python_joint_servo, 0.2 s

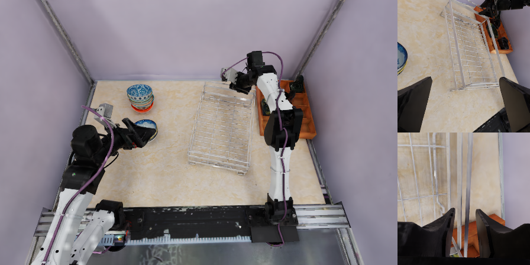R joints 6 134 129 -51 -19 -73, 579 -222 135, 48 39 -79, 88 -20 43, 31. L joints -9 38 43 -18 24 -33, 246 176 292, 81 -55 -21, -33 -72 61, 91. Camera -137 7 924, 51 -3 -86, -3 -100 2
right.servo_j([0.098, 2.342, 2.253, -0.889, -0.339, -1.268])
right.gripper.move(0.031)
left.servo_j([-0.156, 0.666, 0.755, -0.312, 0.427, -0.574])
left.gripper.move(0.091)

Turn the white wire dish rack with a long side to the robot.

right.servo_j([0.097, 2.338, 2.251, -0.884, -0.340, -1.264])
right.gripper.move(0.030)
